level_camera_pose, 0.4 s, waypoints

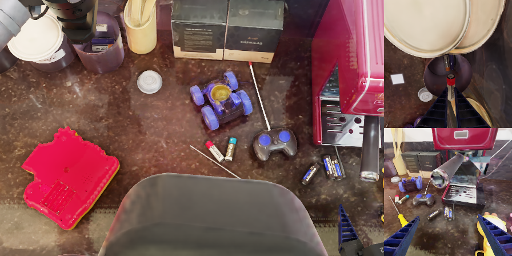R 313 807 155, -21 28 94, 98 1 21, 103. L -197 795 508, -4 97 24, 5 -24 97, 13. Camera 931, 0 94 34, 100 0 0
R578702289479528594598501521103 L451699377496597524505476597013

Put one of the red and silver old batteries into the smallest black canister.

L450711381496597524504476597000
